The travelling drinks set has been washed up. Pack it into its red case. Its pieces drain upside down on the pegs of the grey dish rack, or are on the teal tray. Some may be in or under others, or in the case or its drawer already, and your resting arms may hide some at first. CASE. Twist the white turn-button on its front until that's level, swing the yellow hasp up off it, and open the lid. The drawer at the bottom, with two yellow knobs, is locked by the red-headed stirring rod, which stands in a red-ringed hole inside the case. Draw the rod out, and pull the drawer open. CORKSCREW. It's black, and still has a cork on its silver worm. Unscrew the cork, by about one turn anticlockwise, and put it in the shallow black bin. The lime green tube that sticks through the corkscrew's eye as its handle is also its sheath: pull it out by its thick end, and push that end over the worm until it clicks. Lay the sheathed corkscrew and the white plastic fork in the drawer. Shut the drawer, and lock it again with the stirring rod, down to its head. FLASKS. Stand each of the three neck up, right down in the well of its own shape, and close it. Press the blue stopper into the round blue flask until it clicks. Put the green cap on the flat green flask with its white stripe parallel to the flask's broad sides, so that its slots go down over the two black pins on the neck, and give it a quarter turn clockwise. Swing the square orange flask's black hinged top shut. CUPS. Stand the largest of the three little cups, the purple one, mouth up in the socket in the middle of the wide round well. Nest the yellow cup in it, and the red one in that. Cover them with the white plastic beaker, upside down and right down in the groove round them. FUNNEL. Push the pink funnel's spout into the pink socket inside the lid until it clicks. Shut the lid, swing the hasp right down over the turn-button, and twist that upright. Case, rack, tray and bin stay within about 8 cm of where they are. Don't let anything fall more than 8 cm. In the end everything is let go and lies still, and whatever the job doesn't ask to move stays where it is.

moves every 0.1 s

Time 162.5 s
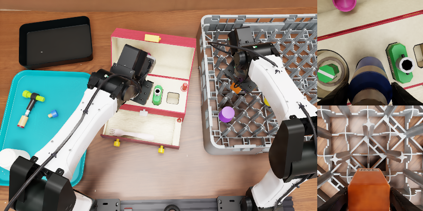C572 R570703337525595521569498428037 L488690326520590539591498458040

L498505497507500499500
L497505495503499501500
L498504497
L498505496
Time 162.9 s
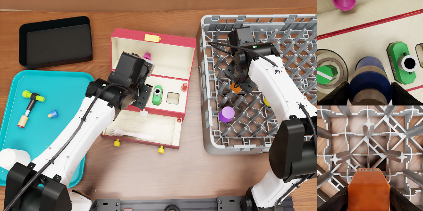C572 R570703337525595521569498428037 L487692324522588542591498458040

L497503495
L499501499499500502500
L501502502496500503500
L502503505494500504500
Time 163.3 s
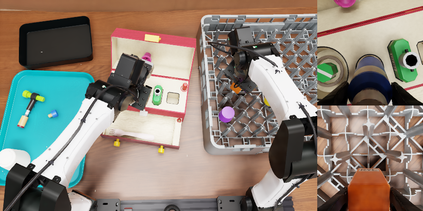C572 R570703337525595521569498428037 L487693324521589541591498458040

L504504508492500505500
L504506509491500505500
L505507509490500506500
L505506509491500505500
